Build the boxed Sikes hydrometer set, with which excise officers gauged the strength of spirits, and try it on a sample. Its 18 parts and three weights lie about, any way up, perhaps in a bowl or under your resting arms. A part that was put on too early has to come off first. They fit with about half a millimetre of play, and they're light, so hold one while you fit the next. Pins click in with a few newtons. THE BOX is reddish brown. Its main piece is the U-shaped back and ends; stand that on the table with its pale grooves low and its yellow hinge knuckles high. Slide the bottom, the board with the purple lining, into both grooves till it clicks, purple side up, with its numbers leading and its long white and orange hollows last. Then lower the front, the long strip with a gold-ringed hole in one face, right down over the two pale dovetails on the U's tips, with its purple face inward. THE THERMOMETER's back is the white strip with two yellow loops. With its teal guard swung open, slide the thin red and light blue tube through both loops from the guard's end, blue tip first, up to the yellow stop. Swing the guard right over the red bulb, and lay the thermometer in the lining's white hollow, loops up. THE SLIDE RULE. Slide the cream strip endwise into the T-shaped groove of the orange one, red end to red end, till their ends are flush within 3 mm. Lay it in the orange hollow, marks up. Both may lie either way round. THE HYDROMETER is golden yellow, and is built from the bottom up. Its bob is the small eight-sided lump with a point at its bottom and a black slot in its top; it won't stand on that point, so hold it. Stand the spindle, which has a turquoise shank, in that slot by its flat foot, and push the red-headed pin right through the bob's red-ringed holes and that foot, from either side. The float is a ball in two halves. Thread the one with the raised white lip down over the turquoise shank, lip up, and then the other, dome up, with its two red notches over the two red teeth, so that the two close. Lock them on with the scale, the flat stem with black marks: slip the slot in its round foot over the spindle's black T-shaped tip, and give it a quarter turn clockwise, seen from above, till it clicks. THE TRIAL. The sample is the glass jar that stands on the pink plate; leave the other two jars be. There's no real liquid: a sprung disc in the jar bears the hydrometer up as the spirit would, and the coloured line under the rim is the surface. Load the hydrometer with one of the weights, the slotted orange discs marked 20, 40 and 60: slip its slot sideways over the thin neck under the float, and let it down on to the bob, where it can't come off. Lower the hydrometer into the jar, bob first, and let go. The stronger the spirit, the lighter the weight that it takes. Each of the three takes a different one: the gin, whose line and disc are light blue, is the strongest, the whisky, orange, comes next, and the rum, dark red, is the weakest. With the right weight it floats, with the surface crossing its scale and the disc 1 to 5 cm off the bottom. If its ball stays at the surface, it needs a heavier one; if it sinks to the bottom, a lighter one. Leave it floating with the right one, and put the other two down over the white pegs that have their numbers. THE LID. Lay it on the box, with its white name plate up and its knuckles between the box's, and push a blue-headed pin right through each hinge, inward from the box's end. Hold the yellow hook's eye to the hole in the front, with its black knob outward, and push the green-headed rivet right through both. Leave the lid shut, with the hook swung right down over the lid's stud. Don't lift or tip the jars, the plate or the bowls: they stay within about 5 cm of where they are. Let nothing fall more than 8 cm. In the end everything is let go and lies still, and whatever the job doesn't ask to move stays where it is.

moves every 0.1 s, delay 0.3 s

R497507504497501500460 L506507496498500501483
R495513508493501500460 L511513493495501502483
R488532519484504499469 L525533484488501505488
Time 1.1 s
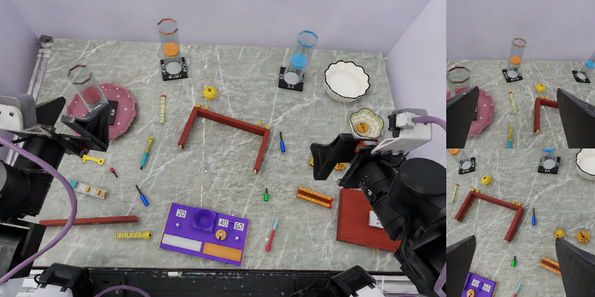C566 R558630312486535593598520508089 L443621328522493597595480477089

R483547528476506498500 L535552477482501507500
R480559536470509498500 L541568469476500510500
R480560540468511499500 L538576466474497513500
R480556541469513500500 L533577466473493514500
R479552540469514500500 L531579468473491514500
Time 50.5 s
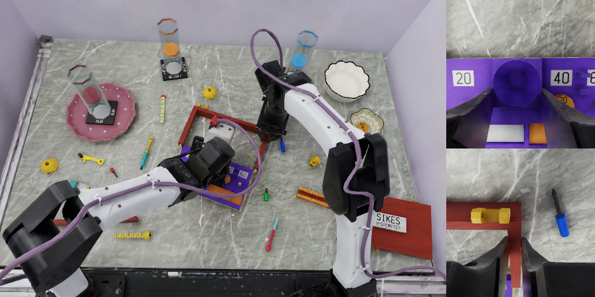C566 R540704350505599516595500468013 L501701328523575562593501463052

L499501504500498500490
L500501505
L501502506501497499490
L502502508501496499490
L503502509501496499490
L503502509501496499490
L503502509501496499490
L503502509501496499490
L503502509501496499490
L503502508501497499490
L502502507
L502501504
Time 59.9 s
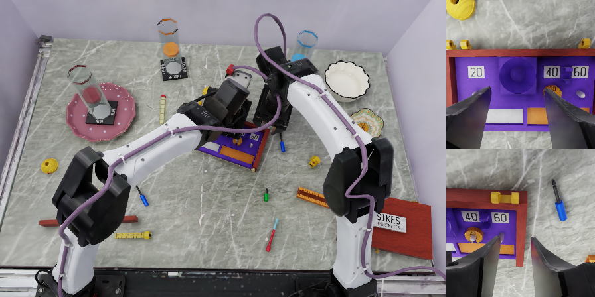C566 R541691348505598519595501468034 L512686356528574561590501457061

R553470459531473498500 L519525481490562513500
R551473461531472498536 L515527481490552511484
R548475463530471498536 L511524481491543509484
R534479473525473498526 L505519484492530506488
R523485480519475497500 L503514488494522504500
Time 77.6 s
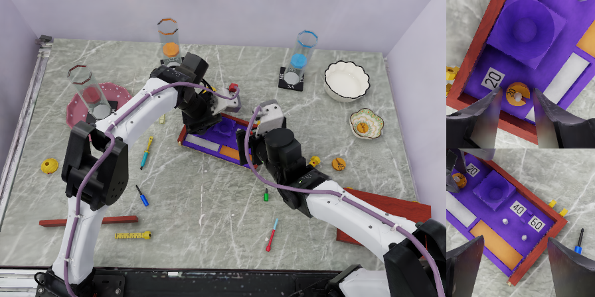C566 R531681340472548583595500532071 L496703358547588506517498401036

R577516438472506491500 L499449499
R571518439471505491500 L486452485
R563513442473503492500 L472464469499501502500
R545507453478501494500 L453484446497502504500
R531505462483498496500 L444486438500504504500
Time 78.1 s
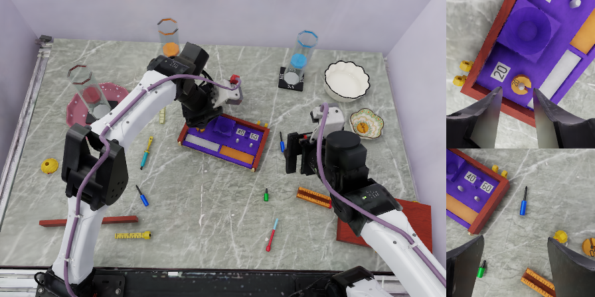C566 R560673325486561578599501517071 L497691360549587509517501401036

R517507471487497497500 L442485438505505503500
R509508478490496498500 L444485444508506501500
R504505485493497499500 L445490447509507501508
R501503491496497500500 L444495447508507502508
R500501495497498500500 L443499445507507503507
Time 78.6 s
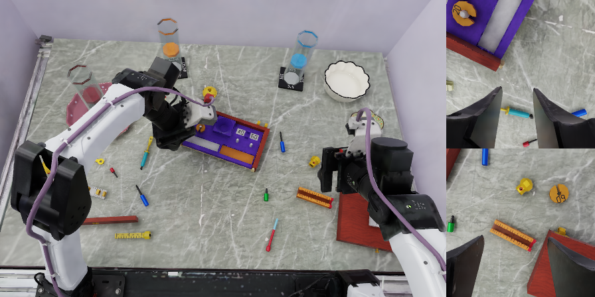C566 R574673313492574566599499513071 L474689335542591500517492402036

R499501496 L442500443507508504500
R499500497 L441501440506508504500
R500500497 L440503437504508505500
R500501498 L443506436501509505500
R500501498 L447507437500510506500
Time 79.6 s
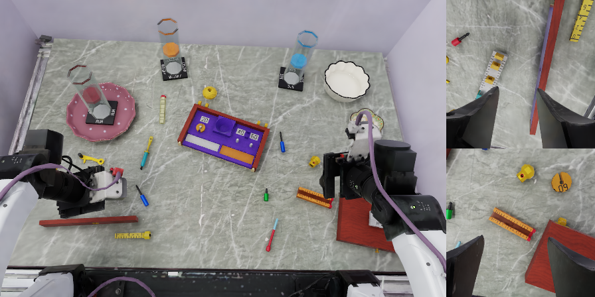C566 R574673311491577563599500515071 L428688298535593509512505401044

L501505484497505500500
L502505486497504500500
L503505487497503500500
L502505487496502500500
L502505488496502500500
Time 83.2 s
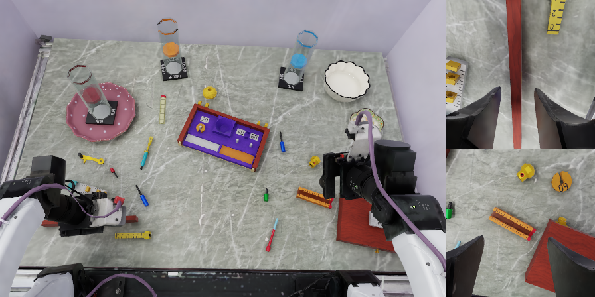C566 R574674311491577563599500515071 L428703291534594503505501400039

hold
L501500499500500500461
L501500499500500500461
L501500499500500500474
L500500500500500500490
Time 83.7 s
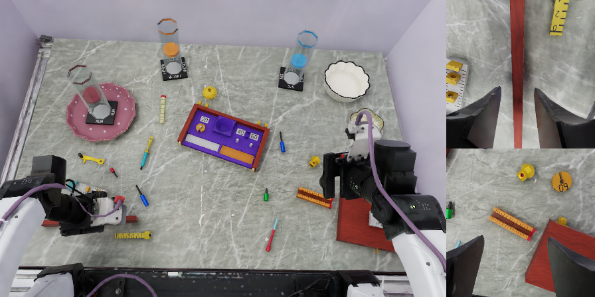C566 R574674311491577563599500515071 L428703291534594503505502400026

L500500500500500500490
L500500500500500500490
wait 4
R493503500502501500505 L499491500
R486506499504502500505 L499482499
R470515496508504501500 L500463499
R457526492510507502500 L500444501
R449535489512511503500 L516442511501502500490
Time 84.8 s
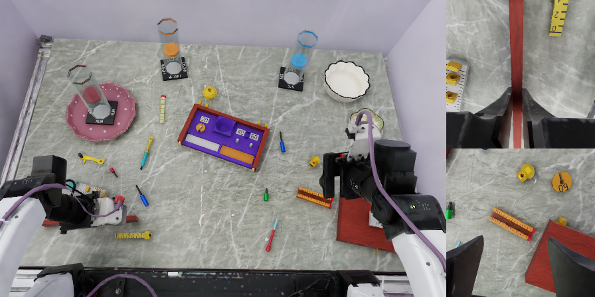C566 R573673312490576564599499515075 L428703291534594503505501400011

R450534493514516503500 L533452515498505499490
R449533498518521504500 L556473522495508499490
R449531501521524505500 L565486531495507499490
R452529504522525506500 L571494542496505499490
R457527504522524506500 L572495552501504499490
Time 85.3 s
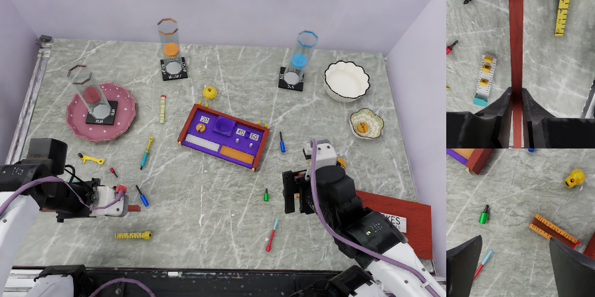C566 R549683306487568572598498520075 L437685296535594504496505400011

R471516506521522507500 L574492559505503498490
R480506507520519508500 L576490562507504498490
R491497508516516508500 L576491560506506498490
R496494507513513506500 L576492559505507499490
R500492506510509504500 L574492557505508499490
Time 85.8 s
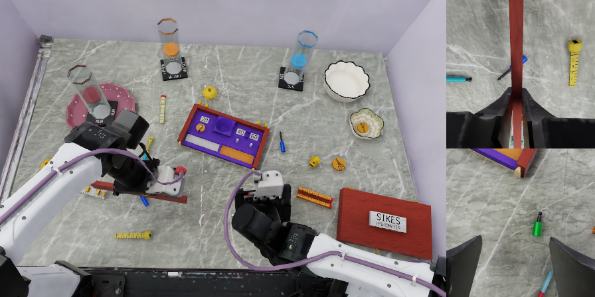C566 R529698305499556583600495505075 L466687309534594490481496402011

R502492504507507502500 L573492555504508499490
R505494503506505500500 L561495544502508500490
R506496502504504499500 L549499534501507501490
R507497501504504498500 L525508518499504502490
R508498500504503497500 L509515508499502502490
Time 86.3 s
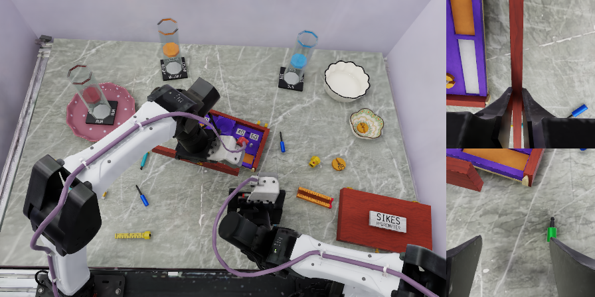C566 R526697307502549587600501497075 L500687330536593490469502405011

R507499500503503497500 L498514502
R506500500502502497500 L497510502
R506501500 L498506504
R505502499 L501501507503501499490
R504502498 L502498508503501499490
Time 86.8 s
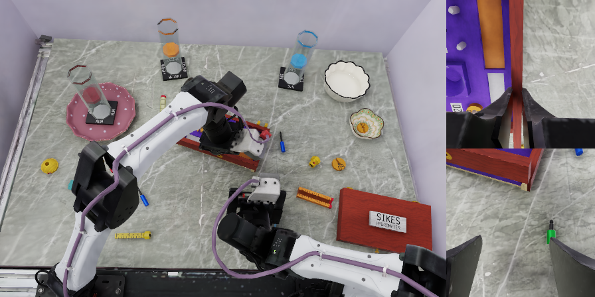C566 R527696307504546589600501494075 L506693333532594486466498406011

R503503498 L501497508503501499490
R502502498 L501497507503501499490
R501502499 L501497507503501499490
L501497507503501499490
L501497507503501499490
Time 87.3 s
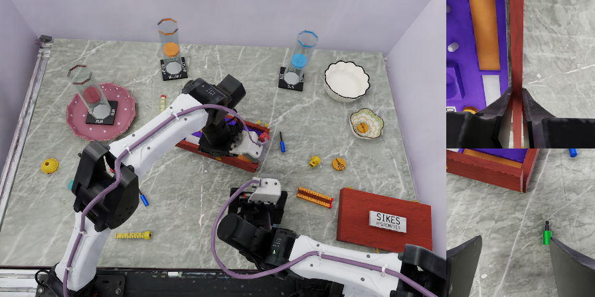C566 R528696307506545589600500493075 L506694332532594486466497406011

L501497506
L501497505
L501497504
L500498502
hold
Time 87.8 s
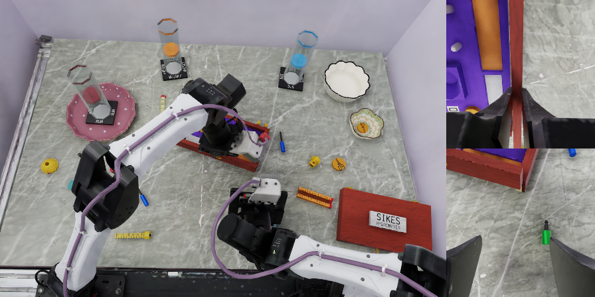C566 R528696307506545589600499493075 L506693333533594487465499406011

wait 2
L502501498
L503502498
L503502498
L501502499
L501502498
L501502498
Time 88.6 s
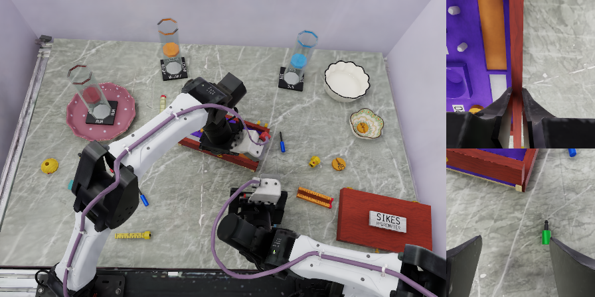C566 R528696307506545589600499493075 L507693334533594488465501406011

L501502498
L501502498
L501502498
L500502498
L500501498
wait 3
L500501498
L500501498
L500501498
hold
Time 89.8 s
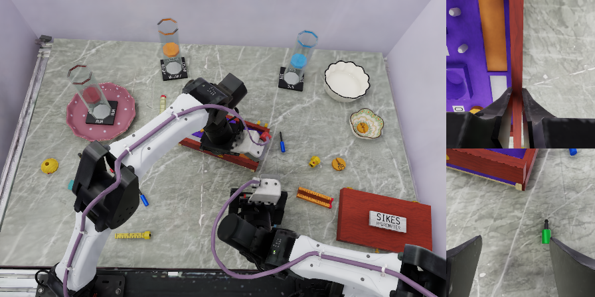C566 R528696307506546589600499494075 L507693334533594488465501406011

hold
hold
hold
hold
hold
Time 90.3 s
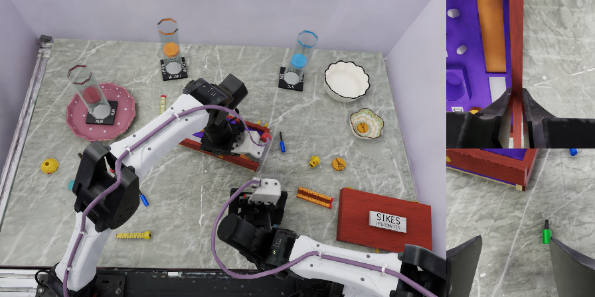C566 R528696307506546589600500494075 L507693334533594488465500406011

hold
L500500500
L500502500
L499503502500499501490
L498503504
L499502505
L500503506
L500505505
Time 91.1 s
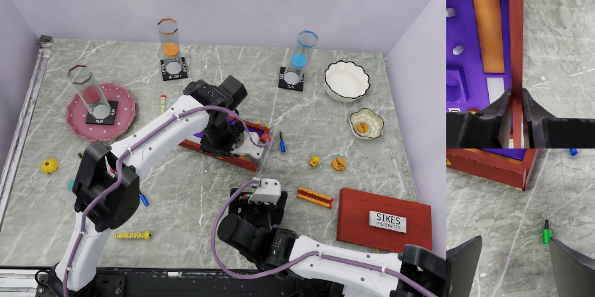C566 R528696307506546589600500494075 L507694333532594488465500406011

L500506505
L501506503
L502507501
L501507500
L501505500
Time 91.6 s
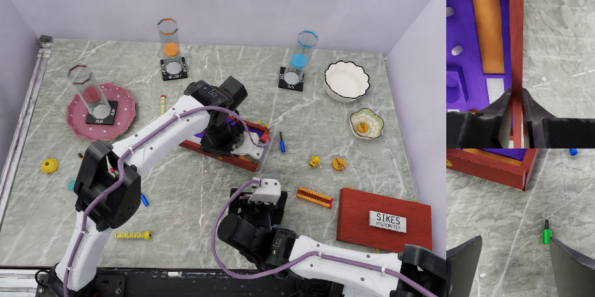C566 R528696307506546589600500494075 L507695334532594488465500406011

L500502500
hold
hold
L499505501
L498507502
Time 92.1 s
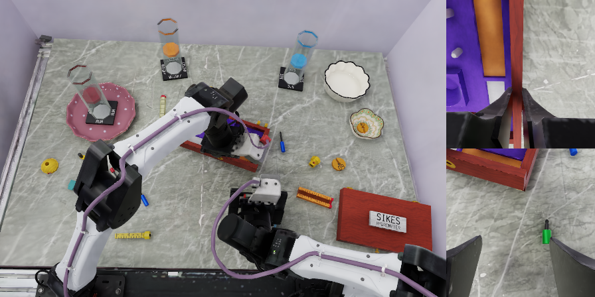C566 R528696307506546589600500494075 L507697334532594488466500406011

L498512502
L498515502
L498515503
L498513503
L497514501498499501490
L495516499497499502490
L493518497496500503490
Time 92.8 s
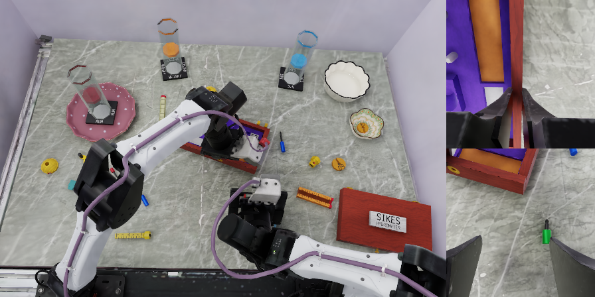C566 R528696307506546589600500494075 L507701334532594488466500406011

L492519496496499504490
L492516496496499504490
L492516496496500504490
L492515496496499504490
L492515496496499503490
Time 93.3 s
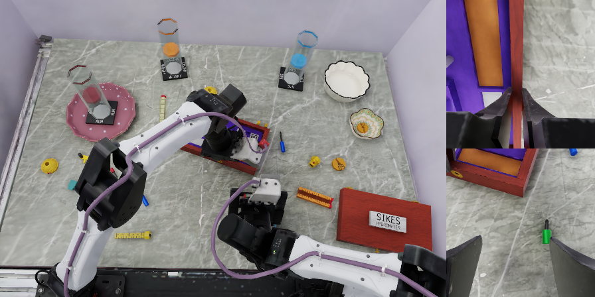C566 R528696307506546589600500494075 L507703334532594488466500406011

L492515496496499503490
L494510498497500502490
L496504500498500501490
L497502501499500500490
L498501501
L498501501
L498501501
L498501501
L498501502
L498501501
L498501501
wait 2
L501501501500500499514
L501501501500500499514
L501501501500500499513
hold
L501498500
L500498500
hold
L500498500
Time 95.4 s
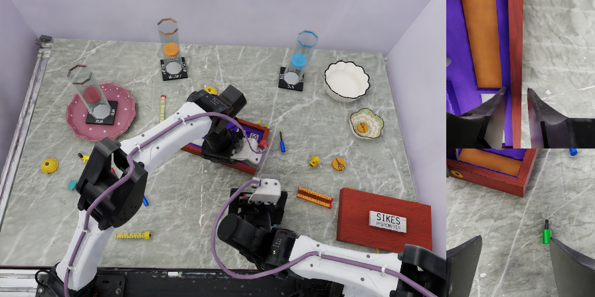C566 R528696307506546589600500494075 L507703334532594488466499406023

hold
L500490500
L500482500
L499464500
L499447501
L481449493501499503500
L461459483500499506500
L433480471500498510500
L417488468502498512500
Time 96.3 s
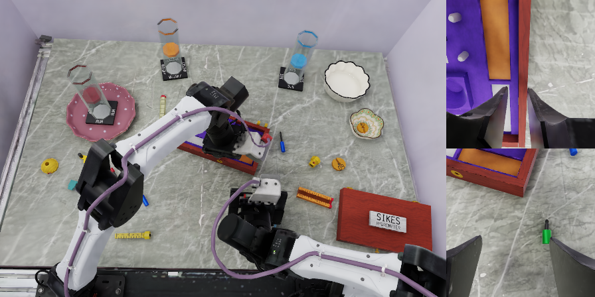C566 R528696307506546589600500494075 L509693336535593490466503406023

L411493471506498513500
L415495479510499512500
L418498482511500512511
L417501482511501513511
L416502482510501514509
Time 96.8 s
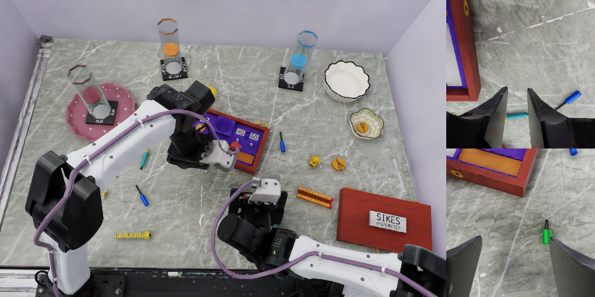C566 R528696307506546589600500494075 L480690323524596487471494405023

L414503481510502515500
L418503482509502514500
L423503483508503514500
L439502488506504513500
L452501491505504512500
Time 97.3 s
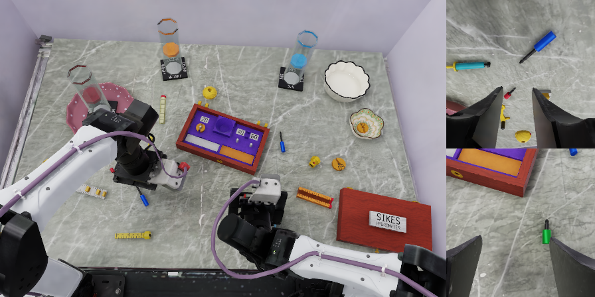C566 R528696307506546589600500494075 L449692314513599495476498403034

L468501495503505510500
L476501496502504508500
L484499498502504507500
L488499498502503506500
L490499498501502505500
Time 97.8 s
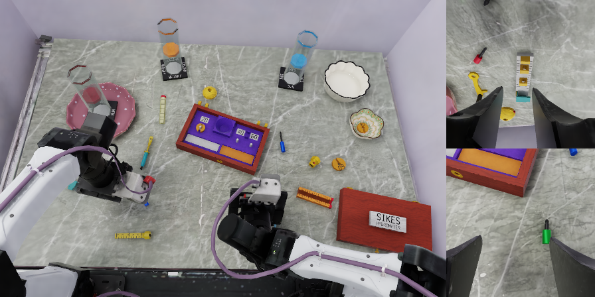C566 R528696307506546589600500494075 L433692310505600500476501403034

L491499498501502505500
L491499498501501505500
L492499498501501505500
L493499498500501504500
L495499499500501503500
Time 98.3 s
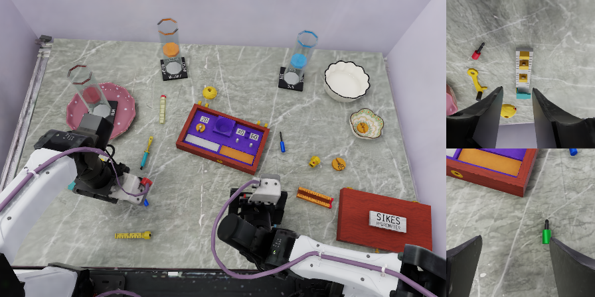C566 R528696307506546589600500494075 L432692311504600501474502403034

L497500499
L498500499
hold
hold
hold
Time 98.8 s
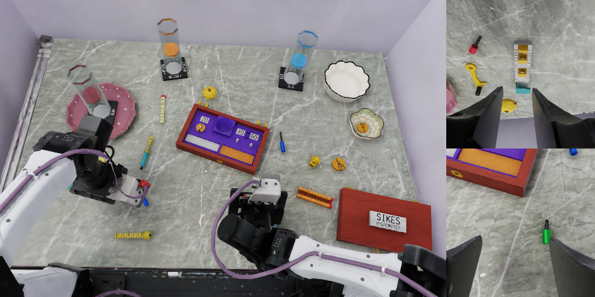C566 R528696307506546589600500494075 L430692311500600502473502404034

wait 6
L500508498499500500495
L499515498499500500495
L499523497499500500495
L500525501
L501520506
L501517509503500499500
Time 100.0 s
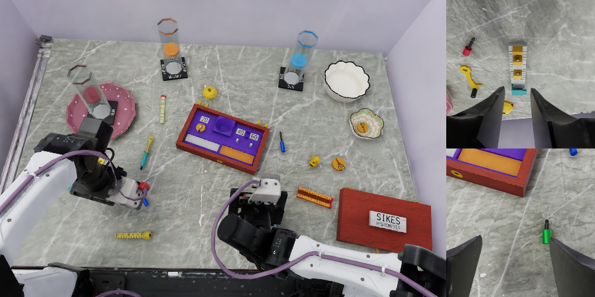C566 R528696307506546589600500494075 L429695308500600499473499404030

L502515510504500499500
L502514509503500499500
L502514508
L502513508
L502513507
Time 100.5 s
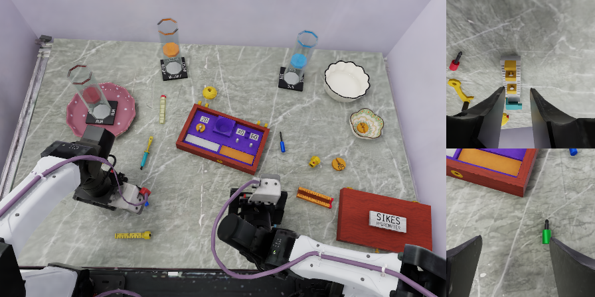C566 R528696307506546589600500494075 L428701307500600499473498404029

L502512506
L502511507
L502508507
L502506506
L502504505
